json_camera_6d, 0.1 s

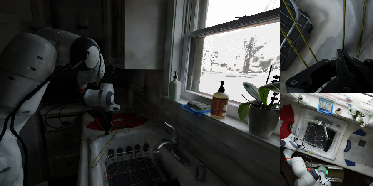R -225 275 929, -4 98 21, -81 -16 57, 4. Camera 517, 3 -98 -22
{"arm": {"position": [-0.225, 0.275, 0.929], "rotation": [-0.590, 0.150, -0.793, -0.806, -0.159, 0.570], "gripper": 0.004}}

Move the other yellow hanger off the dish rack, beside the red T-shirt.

{"arm": {"position": [-0.224, 0.273, 0.928], "rotation": [-0.590, 0.153, -0.793, -0.807, -0.157, 0.570], "gripper": 0.000}}
